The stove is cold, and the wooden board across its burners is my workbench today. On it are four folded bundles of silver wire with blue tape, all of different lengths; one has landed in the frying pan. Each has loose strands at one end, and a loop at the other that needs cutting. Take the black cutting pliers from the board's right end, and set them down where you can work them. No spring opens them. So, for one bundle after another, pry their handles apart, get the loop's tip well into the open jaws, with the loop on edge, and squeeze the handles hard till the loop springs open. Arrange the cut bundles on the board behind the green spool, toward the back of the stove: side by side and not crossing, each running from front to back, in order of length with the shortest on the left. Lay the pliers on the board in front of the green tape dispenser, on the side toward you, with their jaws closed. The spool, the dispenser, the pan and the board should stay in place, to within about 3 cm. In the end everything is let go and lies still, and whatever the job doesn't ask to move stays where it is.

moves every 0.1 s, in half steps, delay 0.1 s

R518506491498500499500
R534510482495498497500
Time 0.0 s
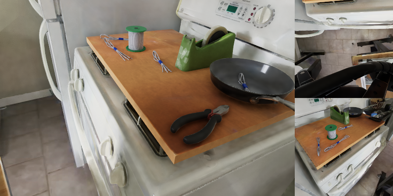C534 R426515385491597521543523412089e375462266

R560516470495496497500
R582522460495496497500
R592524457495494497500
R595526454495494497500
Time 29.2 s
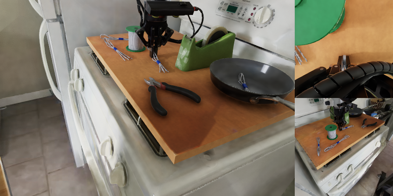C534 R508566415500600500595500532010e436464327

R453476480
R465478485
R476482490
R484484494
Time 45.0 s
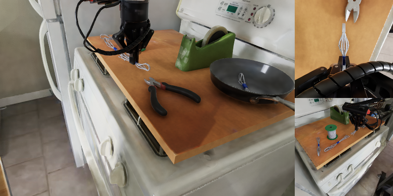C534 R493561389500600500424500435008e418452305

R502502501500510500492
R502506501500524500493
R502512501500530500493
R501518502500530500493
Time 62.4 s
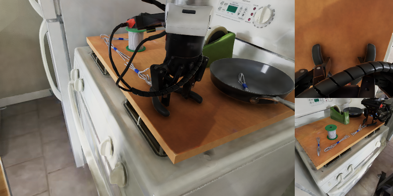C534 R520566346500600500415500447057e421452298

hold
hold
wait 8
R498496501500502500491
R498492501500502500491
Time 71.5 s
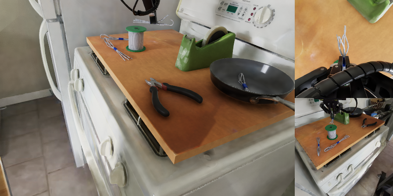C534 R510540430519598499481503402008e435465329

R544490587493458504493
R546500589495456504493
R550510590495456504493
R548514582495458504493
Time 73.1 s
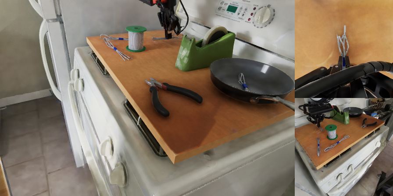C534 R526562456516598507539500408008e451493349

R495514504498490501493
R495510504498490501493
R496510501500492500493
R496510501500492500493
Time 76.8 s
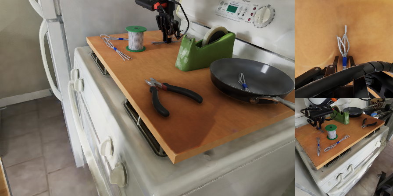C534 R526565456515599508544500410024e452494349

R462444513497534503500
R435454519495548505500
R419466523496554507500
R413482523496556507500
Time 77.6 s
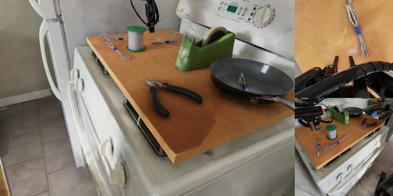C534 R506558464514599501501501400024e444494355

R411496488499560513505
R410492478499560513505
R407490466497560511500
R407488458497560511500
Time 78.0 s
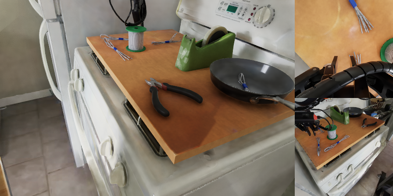C534 R496559466511599500477502403028e440492356

R407488452499562511500
R407488445501562510500
R409490443503560510500
R409492435503560510500
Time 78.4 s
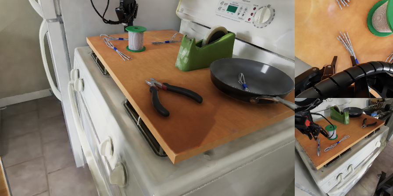C534 R482558463506600498448501415029e435483352

R409492428503560510500
R414496425502558508500
R423496426502552508500
R435498431502544506500
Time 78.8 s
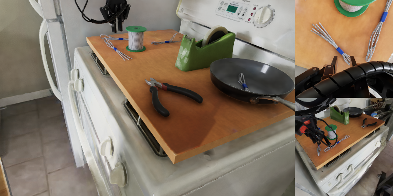C534 R471558457503600498428501431029e431475346

R453498443502532506500
R462506453504528505500
R468512461504524505500
R472516466504522505500
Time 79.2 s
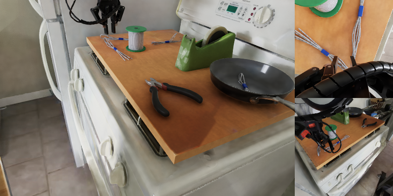C534 R466559452502600499419501441029e427469341

R473514470502520506500
R476508476502518506500
R479506479502514506500
R482510482502510506500
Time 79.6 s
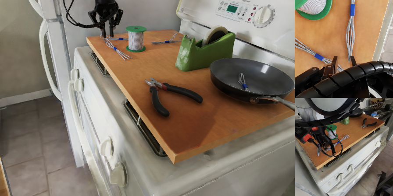C534 R464561450502600499416501446029e427468339

R485516484501508504500
R485518484499506504500
R485518484499506504500
R485518484499506504500
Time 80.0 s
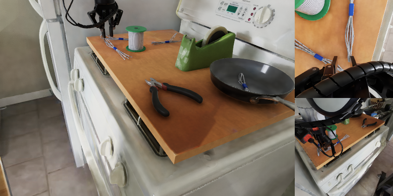C534 R464561450502600500416502446029e426467339

R485518484499506504500
R485518484499506504500
R485518484498506507500
R485518484498506507500
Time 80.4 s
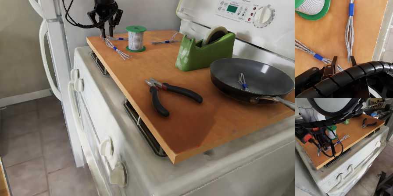C534 R464561450503600501416502446029e426467338

R485518484498506507500
R485518484498506507500
R485510484497506505505
R485502484497506505505
R485498484497506505508
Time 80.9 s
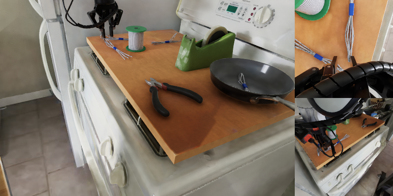C534 R464562450502600500416502446034e426467338

R487490485499506504500
R488488487499506504500
R488488487499506504500
R488488487499506504500
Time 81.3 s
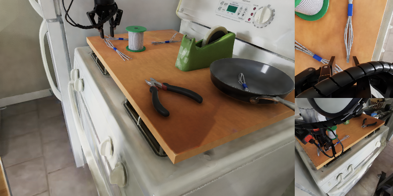C534 R464561450502600500415502447039e426467338

R488490487499506504500
R488490487499506504500
R487492485497506505500
R490494486497504505500
R493496490
R496500493
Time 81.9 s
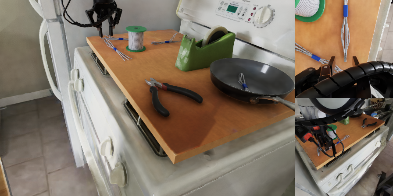C534 R463560449500600500414500449039e425466337

hold
hold
hold
hold
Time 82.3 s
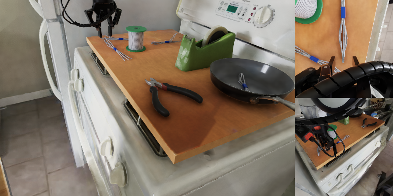C534 R462560448500600499414500449039e425466337

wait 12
R502506501
R502514501
R502522501
R502530501
R502534501
R505534503
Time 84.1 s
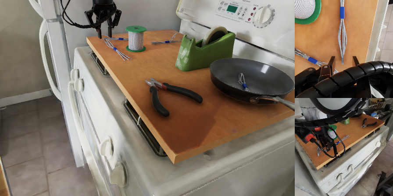C534 R462562447499600499414499449039e425466337

R506530507
R506526507
R506518507504500499488
R506514507504500499488
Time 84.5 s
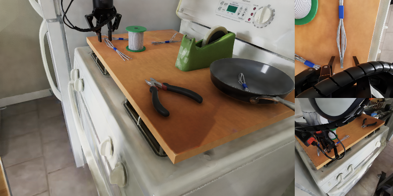C534 R462565447499600498414498449036e426467338

R506510507504500499487
R504510507
R504510507506500498475
R504508505504500499478
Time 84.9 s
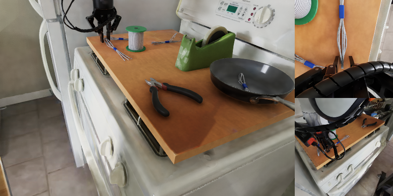C534 R462565447499600499414499449020e426467338

R503506503502500499481
R502502501500500500491
R502502501500500500494
R501502502500500500494
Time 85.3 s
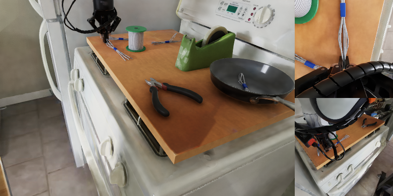C534 R462566448500600500414499449007e426467338

R501502502500500500494
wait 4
R494490502
R488478503
R471476508
R458476512
R449476512
R451478512
R460478507
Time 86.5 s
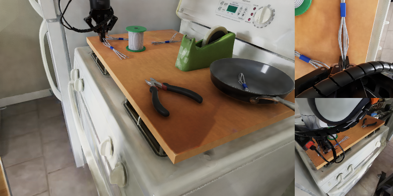C534 R458566450499600500414500448007e425467339

R470482504
R475484501
R477488500
R479490500
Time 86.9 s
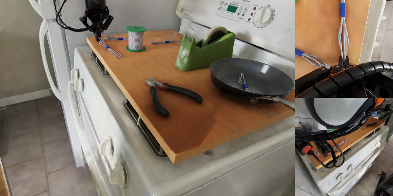C534 R454565451499600500414499448007e424467339

R483494499
R487500498
R491500496
R491498498
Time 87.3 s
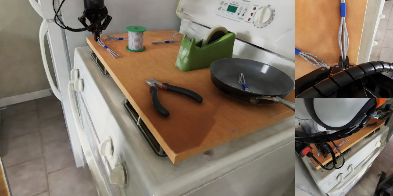C534 R453566451499600500414499449007e424467339

R491496498
R491496498
R491496498
R491496498
R491496498
R493496498
R497496497
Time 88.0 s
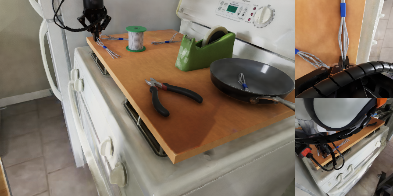C534 R452566451499600500414499449007e423467339

R501496496
R503496495
R505496495
R505496495
R505496495
R503496495
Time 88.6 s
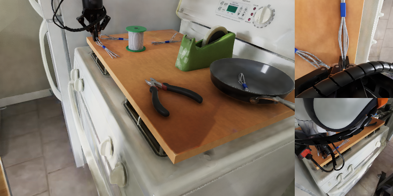C534 R452566451499600500414499449007e423467339

R503496495
R501496496
R501498496
hold
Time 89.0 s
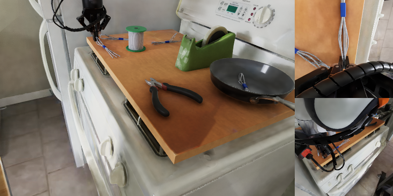C534 R452565451500600500414500449007e423467339

hold
hold
hold
hold
R502500501500500500520
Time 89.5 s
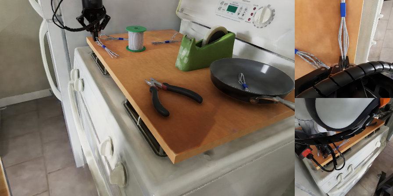C534 R452565451500600500414500449007e423467339

R502500501500500500520
R501500502500500500519
R501500502500500500509
hold
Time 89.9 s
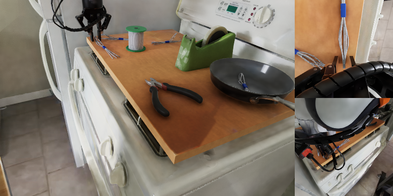C534 R452565451500600500414500449027e423466338

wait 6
R506486492500500500505
R512474482500500500505
R527474457500500500507
R538480435
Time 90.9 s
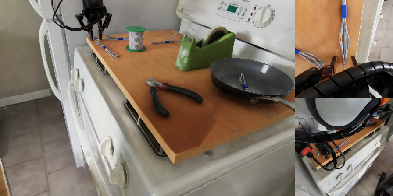C534 R453563450500600500413500450032e423465337

R540488422
R530496431
R522500440
R515502450502494501500
